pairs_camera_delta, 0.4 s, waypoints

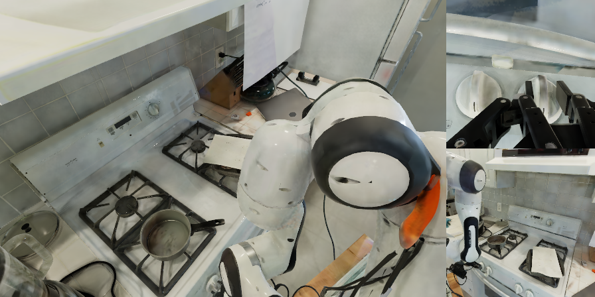R -16 445 765, -34 36 87, -58 65 -50, 28. Camera 786, -1 -71 -71

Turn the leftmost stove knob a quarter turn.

position x=+0 y=+1 z=-1 grip=-11
